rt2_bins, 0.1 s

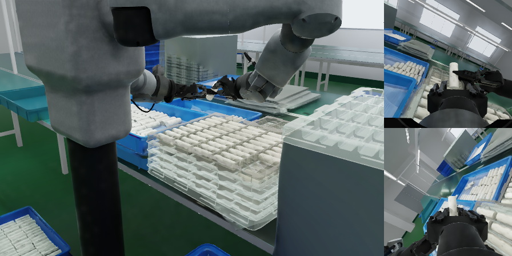R 503 -17 283, 32 91 -26, 53 -40 -75, 24. L 482 -17 267, 94 -24 -23, -12 -89 44, 44. Camera -456 -790 567, 69 64 -33, 68 -73 0

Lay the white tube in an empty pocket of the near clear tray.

0 128 128 128 128 129 128 234 126 129 130 128 128 128 126
